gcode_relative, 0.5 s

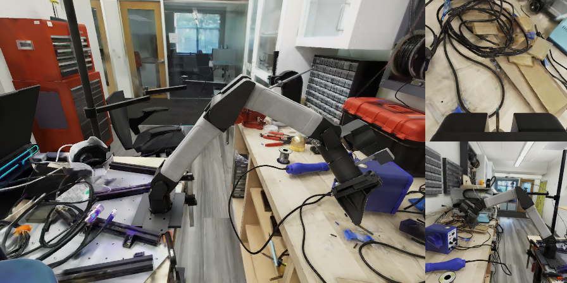R 505 -132 82, 38 -69 -61, -70 -65 30, 3. Camera 131 -487 467, 4 90 -44, 100 -4 3

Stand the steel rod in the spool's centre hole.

G91 G1 X-16.4 Y77.7 Z11.6 A-6.5 B24.2 C28.2 S0.0
